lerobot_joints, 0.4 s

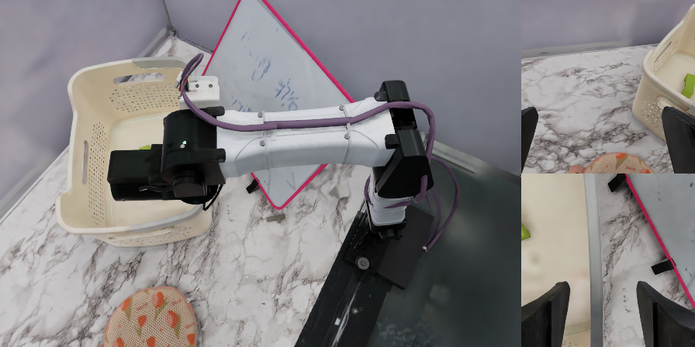R joints 34 106 102 -82 50 87, 356 -201 217, 45 -61 -65, -82 -57 -4, 51. L joints -28 52 59 -10 -10 -7, 311 184 381, 96 -28 -6, -27 -96 11, 92. Camera 136 -8 754, 19 -35 -92, -87 -49 1
{"right_j1.pos": 33.9, "right_j2.pos": 105.6, "right_j3.pos": 102.2, "right_j4.pos": -81.8, "right_j5.pos": 50.2, "right_j6.pos": 87.3, "right_grip.pos": 56, "left_j1.pos": -27.7, "left_j2.pos": 51.8, "left_j3.pos": 59.3, "left_j4.pos": -10.4, "left_j5.pos": -9.8, "left_j6.pos": -7.4, "left_grip.pos": 100}

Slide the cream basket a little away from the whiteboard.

{"right_j1.pos": 32.7, "right_j2.pos": 103.6, "right_j3.pos": 91.6, "right_j4.pos": -69.2, "right_j5.pos": 50.1, "right_j6.pos": 85.3, "right_grip.pos": 50, "left_j1.pos": -27.7, "left_j2.pos": 51.8, "left_j3.pos": 59.3, "left_j4.pos": -10.4, "left_j5.pos": -9.8, "left_j6.pos": -7.4, "left_grip.pos": 100}
